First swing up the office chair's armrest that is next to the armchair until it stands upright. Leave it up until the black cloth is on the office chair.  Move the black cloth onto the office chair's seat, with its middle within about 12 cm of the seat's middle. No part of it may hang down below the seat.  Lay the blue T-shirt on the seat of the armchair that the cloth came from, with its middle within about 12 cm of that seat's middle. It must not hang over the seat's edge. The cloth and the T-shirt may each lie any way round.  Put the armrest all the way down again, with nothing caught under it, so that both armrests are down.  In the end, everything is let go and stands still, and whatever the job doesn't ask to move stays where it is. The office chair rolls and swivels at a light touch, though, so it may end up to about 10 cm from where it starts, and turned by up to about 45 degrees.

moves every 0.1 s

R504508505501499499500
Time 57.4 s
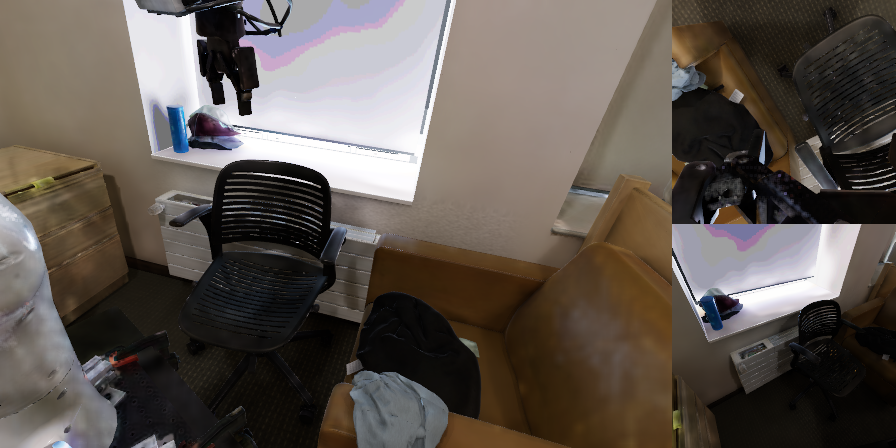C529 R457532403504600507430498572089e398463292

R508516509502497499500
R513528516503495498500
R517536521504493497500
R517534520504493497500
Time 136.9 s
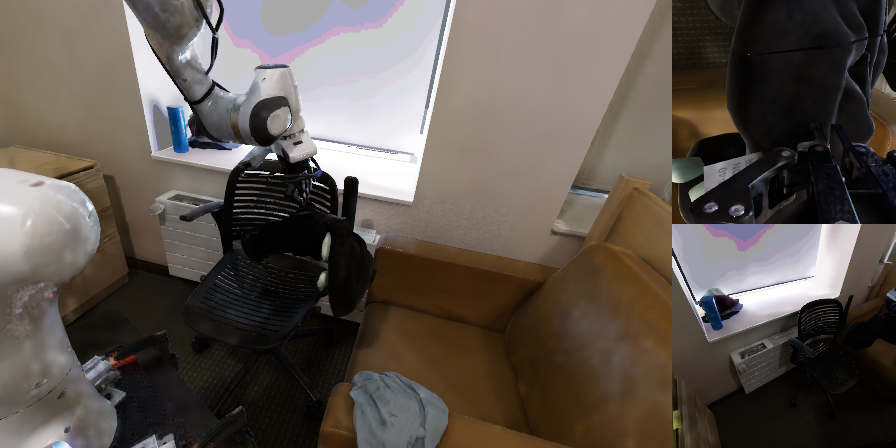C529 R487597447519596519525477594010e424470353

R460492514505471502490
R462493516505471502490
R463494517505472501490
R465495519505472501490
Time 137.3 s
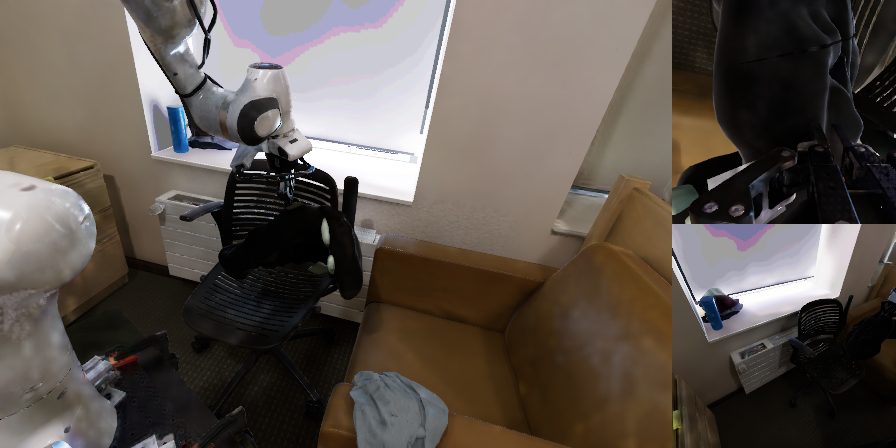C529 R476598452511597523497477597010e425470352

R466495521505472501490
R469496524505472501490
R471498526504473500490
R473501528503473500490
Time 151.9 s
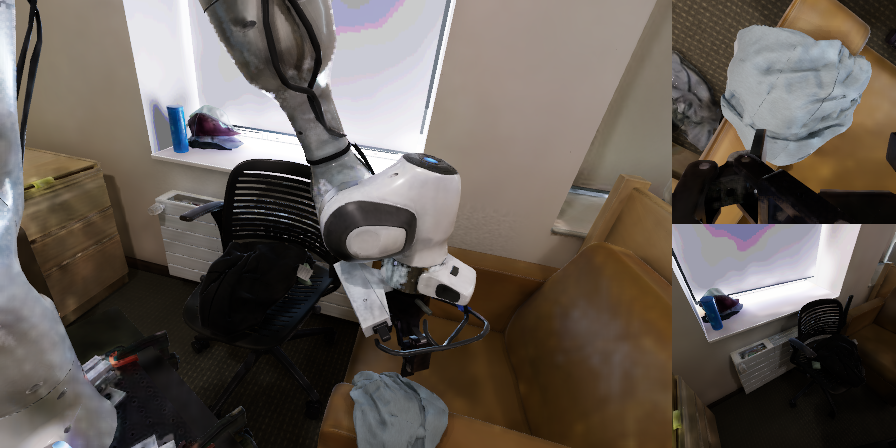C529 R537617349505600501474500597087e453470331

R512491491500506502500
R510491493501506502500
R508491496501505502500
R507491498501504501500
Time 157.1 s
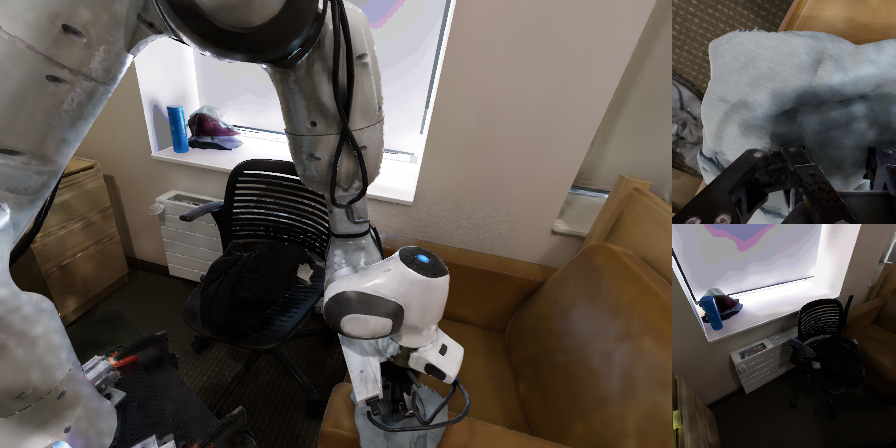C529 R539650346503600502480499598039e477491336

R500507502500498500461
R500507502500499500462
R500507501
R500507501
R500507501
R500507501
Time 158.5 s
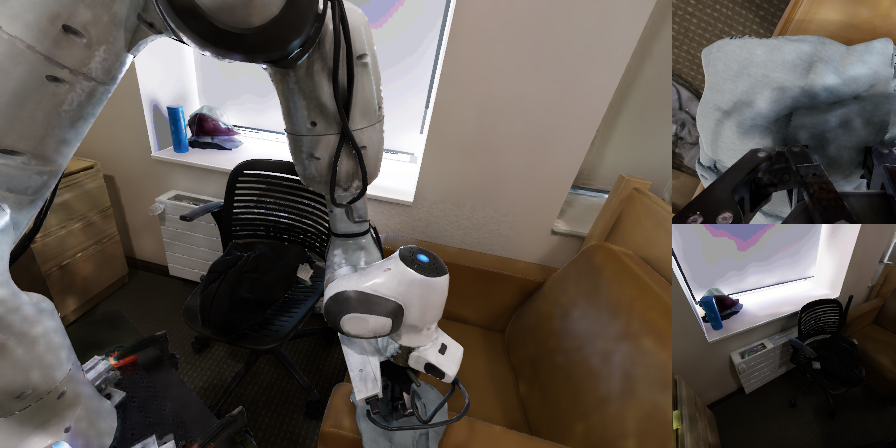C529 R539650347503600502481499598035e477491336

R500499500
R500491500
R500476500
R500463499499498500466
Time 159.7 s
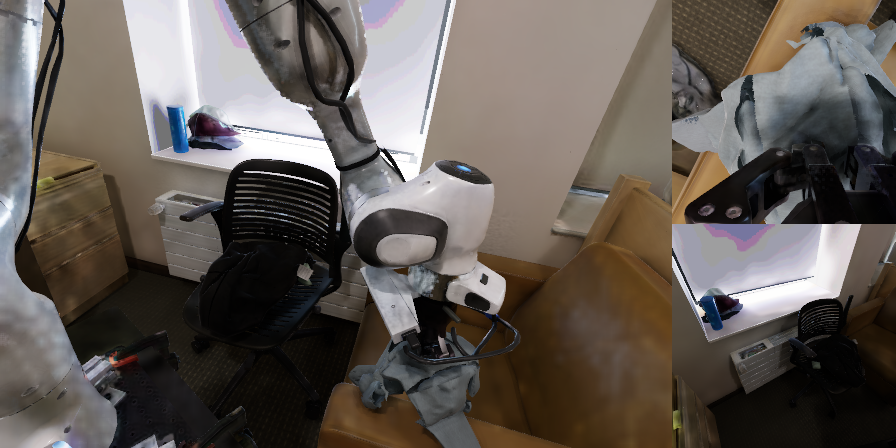C529 R547615348505600503478499597016e458473331

R495432500498502503490
R497437500498502502490
R495457499498502502490
R493474498498502502490
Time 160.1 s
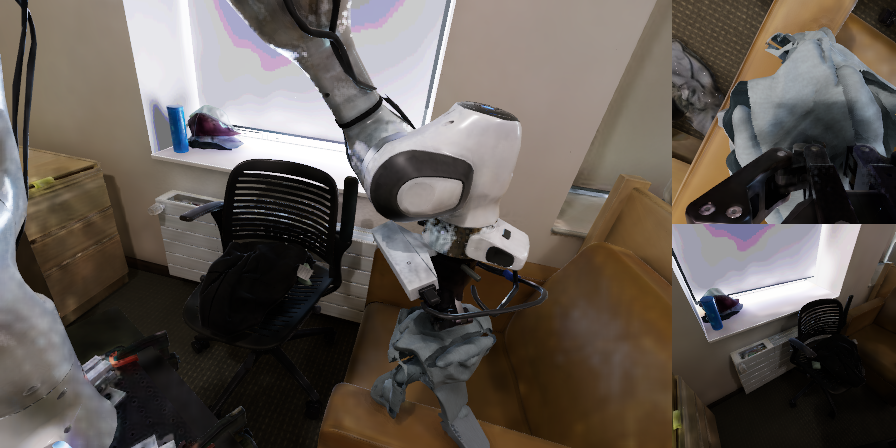C529 R549599349505600504478497597015e450467326

R491488497497502502490
R491495496497502503490
R491496496497502503490
R491496496497502502490
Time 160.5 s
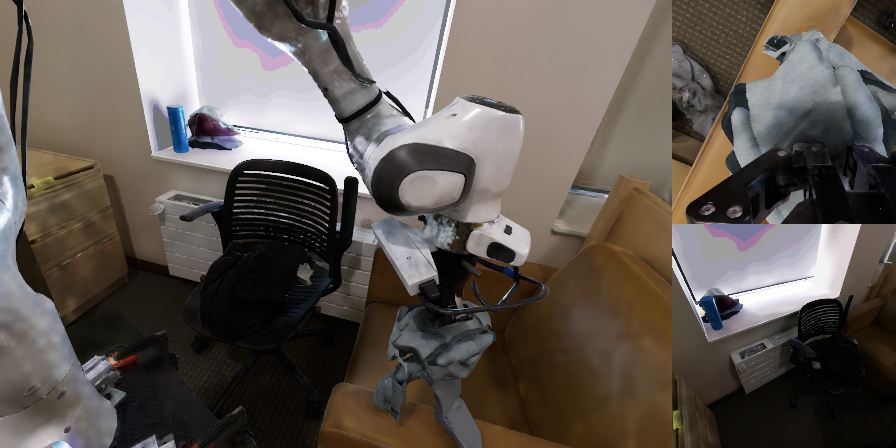C529 R548599349504600503478498598015e449467326

R493495497497501502490
R495495499
R497495500
R499496500
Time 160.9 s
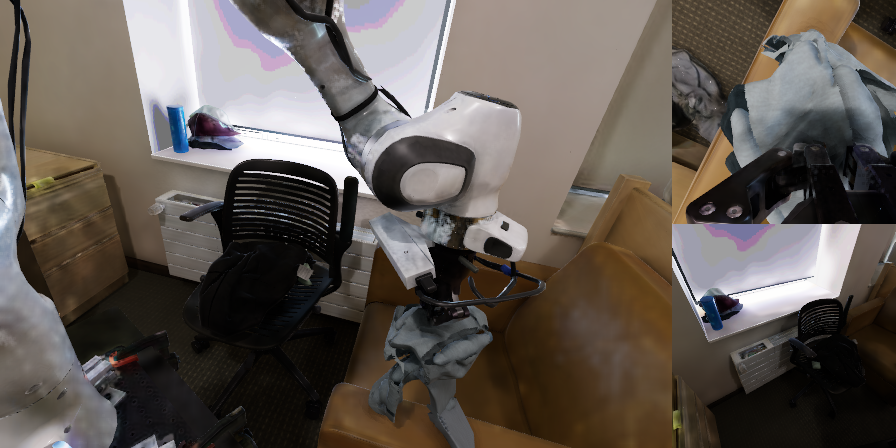C529 R547598349503600501479500598015e449466326

R500498499
hold
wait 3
R505504512501498498490
R510506523501496496490
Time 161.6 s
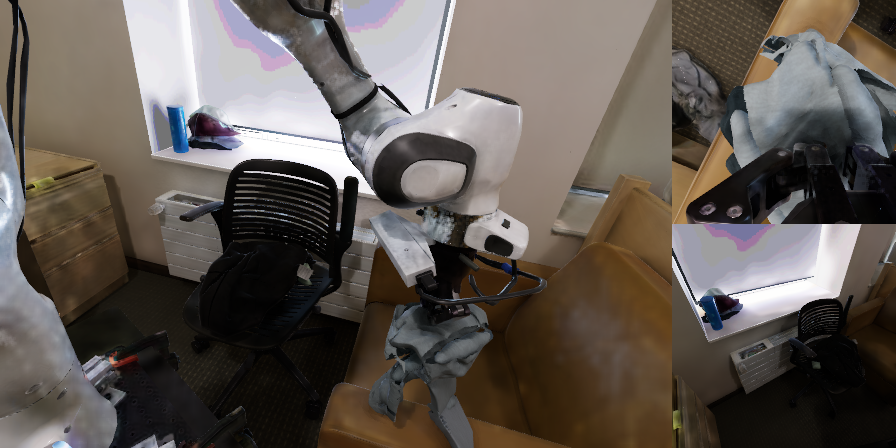C529 R546597349503600501479500598014e448466326

R516508536502495494490
R523511544503494492490
R526514544503494492490
R528517545503494492490
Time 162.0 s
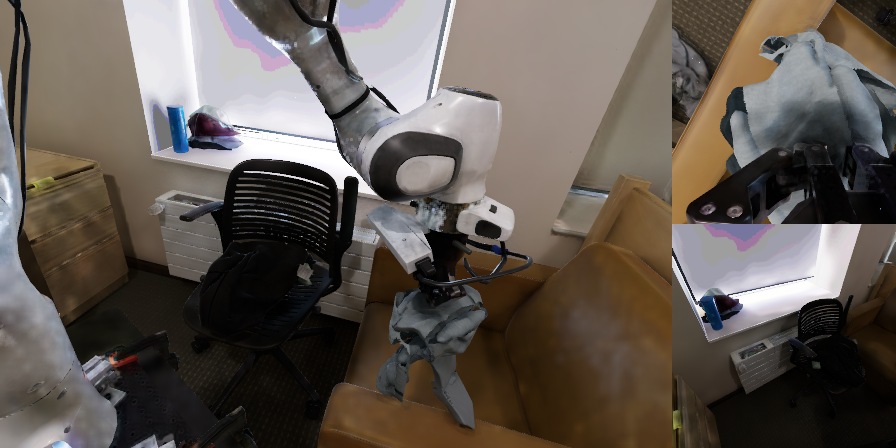C529 R549597360508600502472500596014e450468329

R530518546504495492490
R530518548504495492490
R531519548505495492490
R532521548505494492490
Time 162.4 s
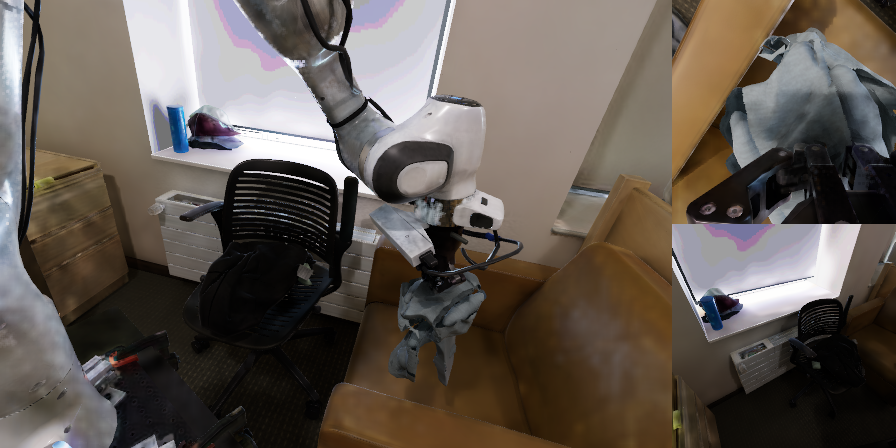C529 R555601373515599505466500594014e454471335

R531522546505494492490
R532525545505494492490
R533528544505494492490
R533529542505494493490
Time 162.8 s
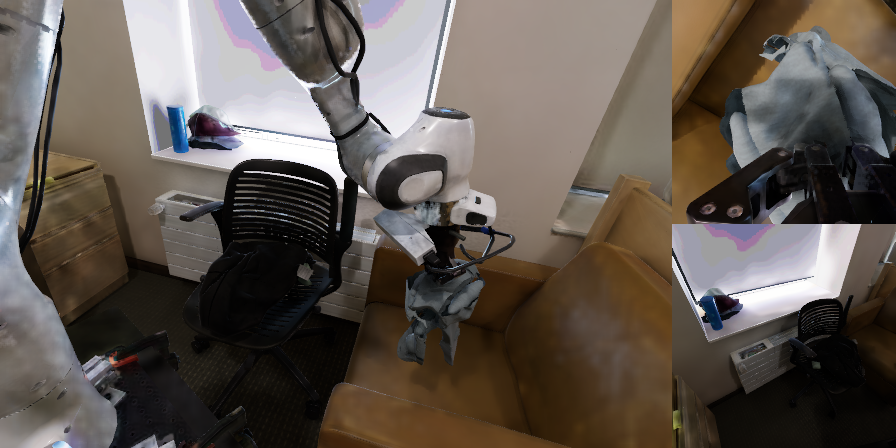C529 R561605385520598509461500592014e460477340

R534532540504494493490
R535535539504494493490
R534535536504495493490
R534539534505495493490
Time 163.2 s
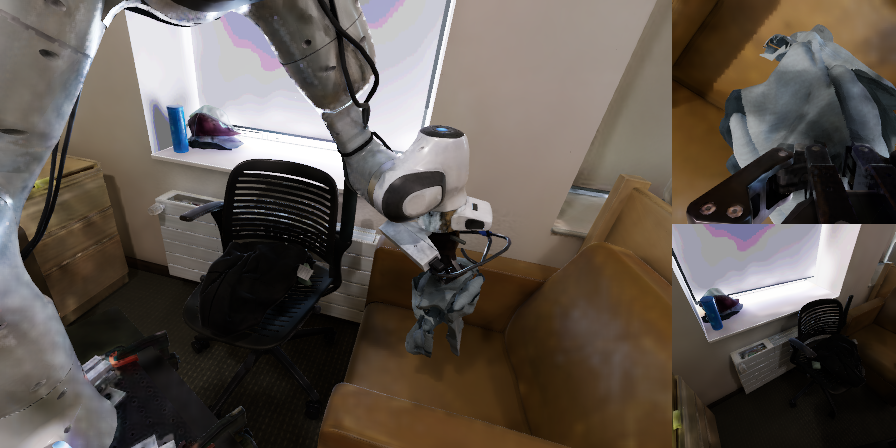C529 R568613394525596511457501590014e466485346

R534541532505495493490
R533541529505496493490
R533543526505496493490
R534545524505497494490
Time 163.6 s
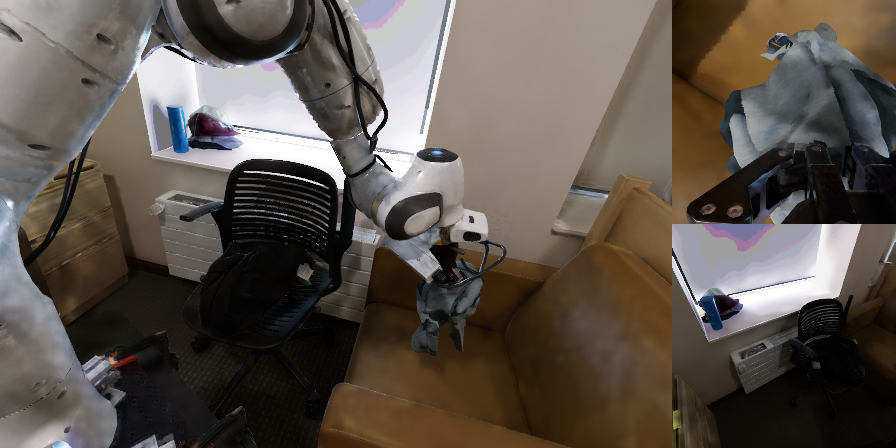C529 R574623402529595514454501589014e472495351

R533543521505497494490
R534546519505498495490
R534548518506498494490
R532545516506498495490
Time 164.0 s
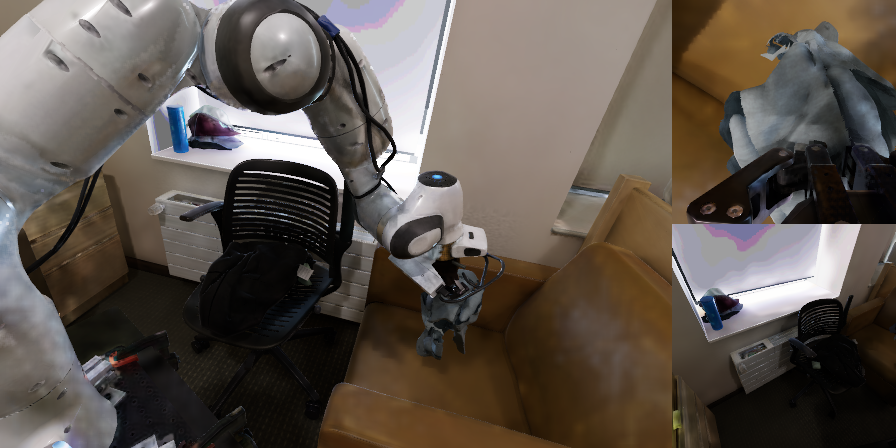C529 R579632406531594515452502588014e477505354

R533547515505498494490
R533548515505498494490
R532545515505498494490
R531548515505498494490
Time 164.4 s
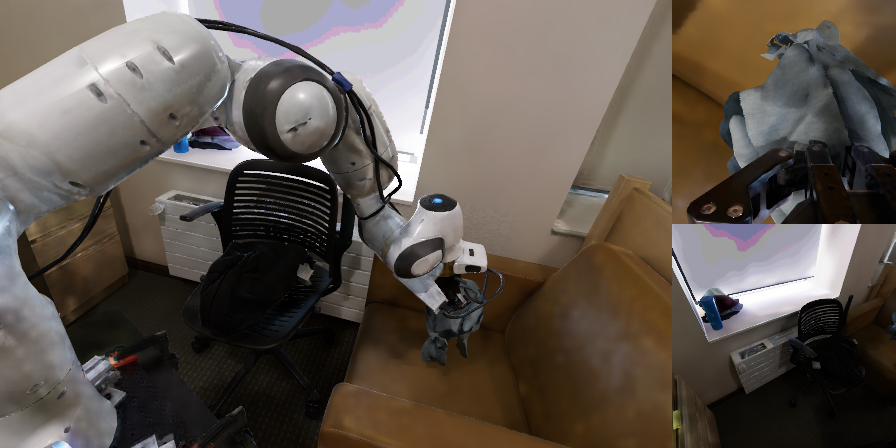C529 R586645410534592518451501587013e482519356

R530550514505498494490
R528546511505498495490
R525549509505498495490
R522552506505498495490
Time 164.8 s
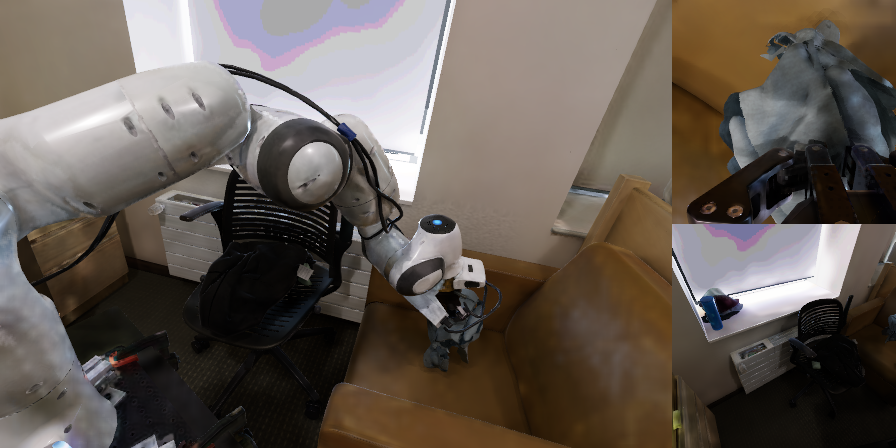C529 R590657414536591519450501587013e485533356

R519544504504499495490
R514547501504499496490
R509549499503499497490
R507541498503499497490
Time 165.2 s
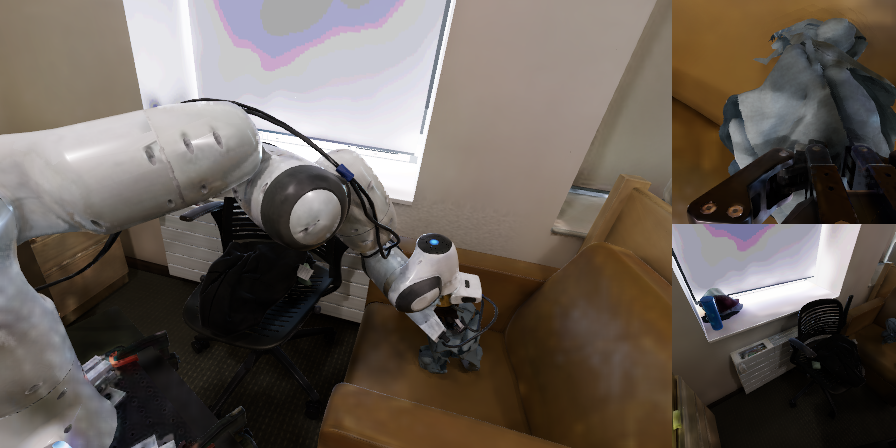C529 R592666414537591520450501587013e485545356

R502543495502499498490
R499543493
R495544490502500499490
R493544488
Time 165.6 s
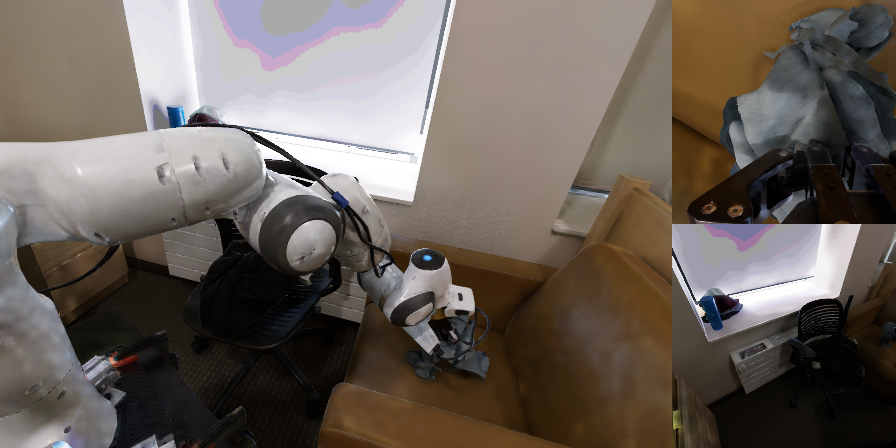C529 R590677414537591520449501586013e485555355

R492539487
R489542486501500501490
R492536488
R492533487
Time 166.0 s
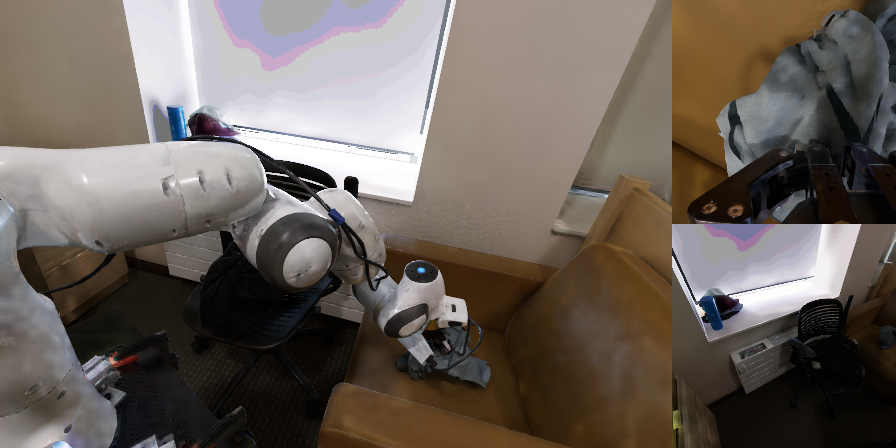C529 R587685412535591520449501586013e484560354

R493530487
R497523489
R499519491
R500517492503501499490
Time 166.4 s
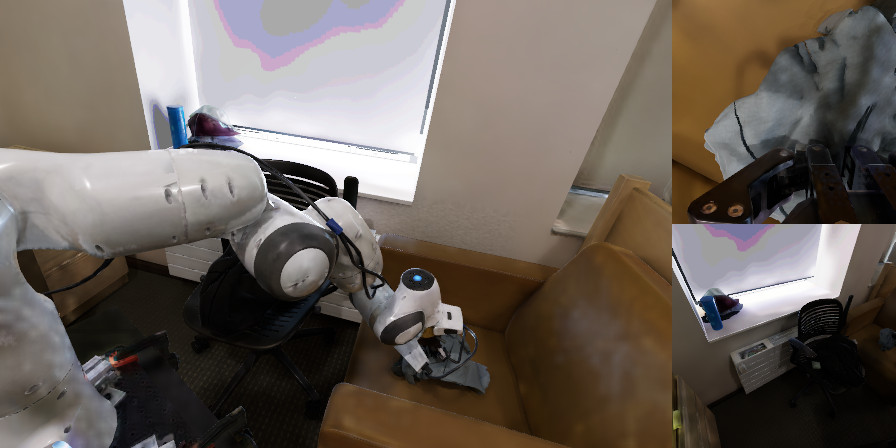C529 R585690411534592519449501586012e483563354

R499517492
R499518492
R498519491
R499518491
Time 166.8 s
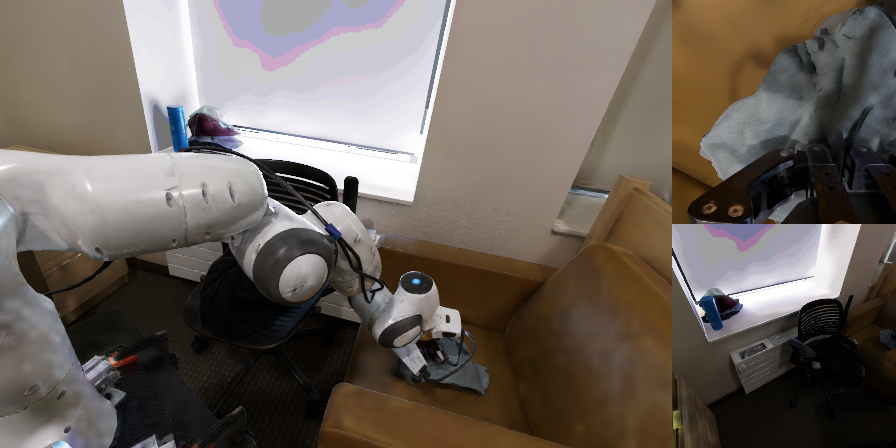C529 R584691410534592519449501586012e483565353

R500516492
R501513492
R502511493
R503510493
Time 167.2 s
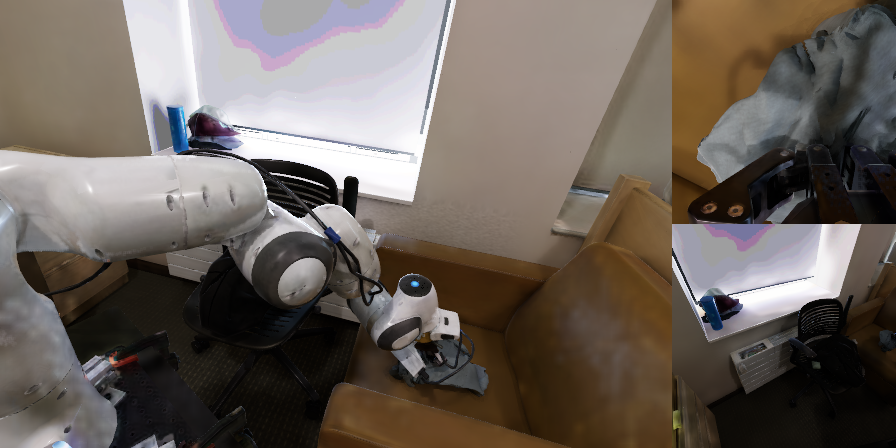C529 R583693410534592519449501586012e483566353

R503509493
R503509494
R502509494
R501507496
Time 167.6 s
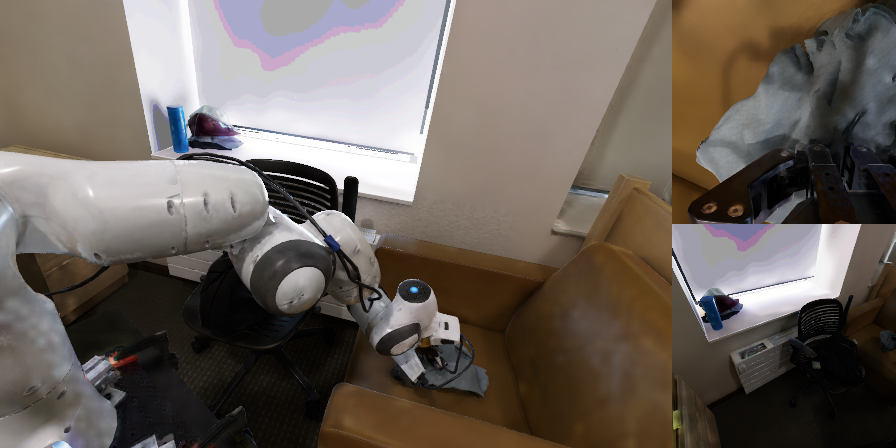C529 R584695408535591521450499587012e483568352

R500504498
hold
R500499502
R500498502
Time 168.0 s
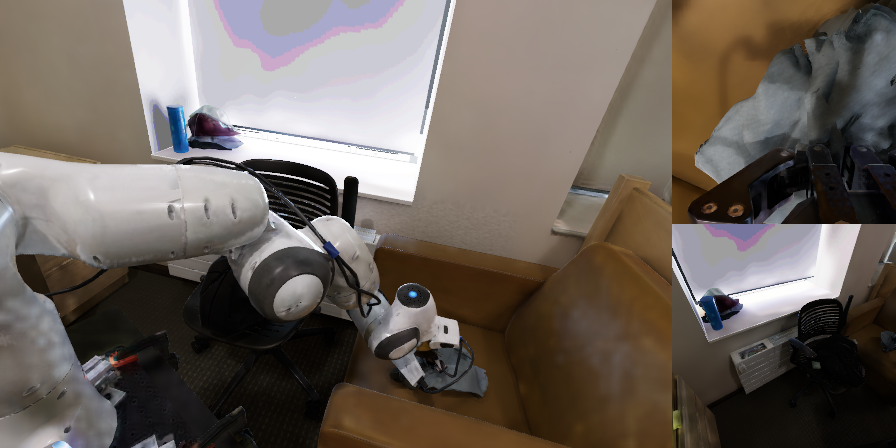C529 R584696408536591521450499586012e482569351

R500498501
R499498501
hold
hold
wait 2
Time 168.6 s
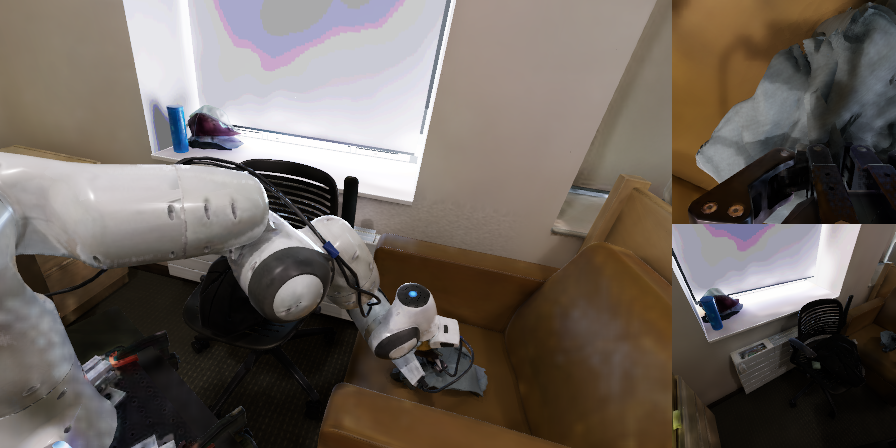C529 R584696408536591522449499586012e482569351

R499499500499500501540
R500499500499500501540
R500500500499500501540
R499500500499500501540
